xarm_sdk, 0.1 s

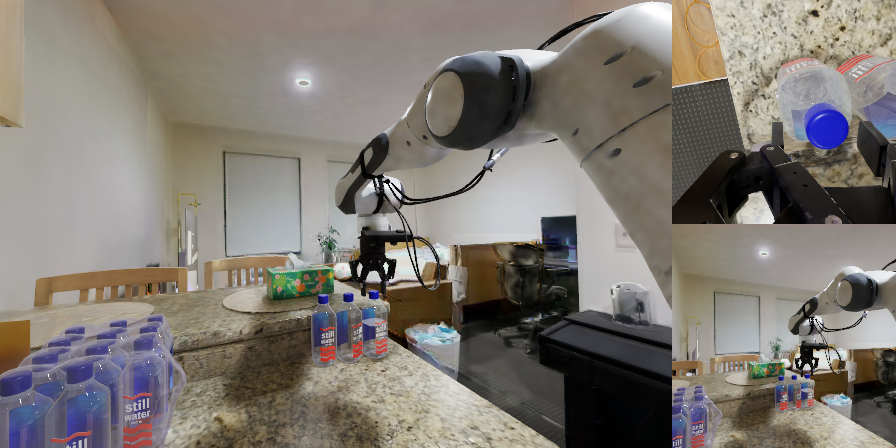R 602 -294 176, -3 2 -100, 49 87 0, 57. Camera 111 327 364, 72 -70 1, -70 -72 -2
arm.set_servo_cartesian([602.1, -294.4, 175.5, 179.9, -1.8, 150.5])
arm.set_gripper_position(545)

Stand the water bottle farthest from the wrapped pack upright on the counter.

arm.set_servo_cartesian([596.5, -287.7, 173.3, 179.9, -0.2, 150.6])
arm.set_gripper_position(540)
